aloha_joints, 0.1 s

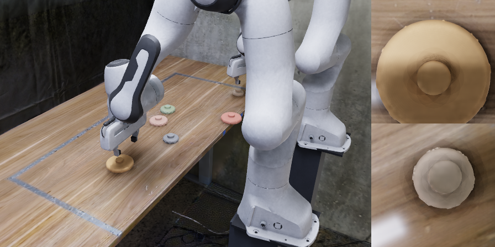R joints -16 1 -11 -162 -1 164 46, 336 -418 101, 2 -2 -100, -44 -90 1, 78. L joints 2 13 1 -144 -1 157 46, 468 269 96, 0 0 -100, 4 -100 0, 78. Camera -216 1042 757, 44 -75 -50, -86 -51 0
[0.027, 0.226, 0.015, -2.507, -0.012, 2.734, 0.796, 1.00, -0.285, 0.019, -0.184, -2.820, -0.023, 2.868, 0.801, 1.00]

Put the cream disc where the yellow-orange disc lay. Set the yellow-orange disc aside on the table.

[0.027, 0.223, 0.015, -2.511, -0.012, 2.733, 0.796, 1.00, -0.290, 0.057, -0.181, -2.773, 0.026, 2.829, 0.781, 1.00]
